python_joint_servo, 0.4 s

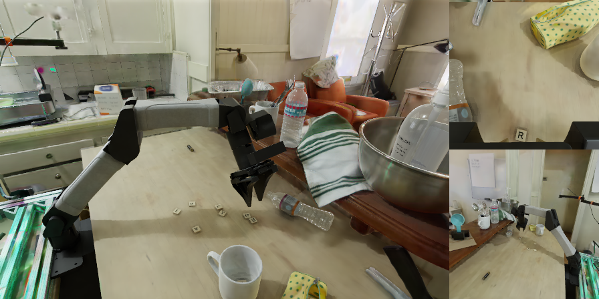R joints -20 134 134 -71 34 63, 459 -229 81, 7 -61 -79, -100 -4 -6, 36. Camera 125 -590 488, 48 74 -47, 85 -53 3
arm.servo_j([-0.343, 2.342, 2.344, -1.234, 0.586, 1.101])
arm.gripper.move(0.036)

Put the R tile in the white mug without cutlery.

arm.servo_j([-0.324, 2.393, 2.273, -1.180, 0.596, 1.121])
arm.gripper.move(0.035)
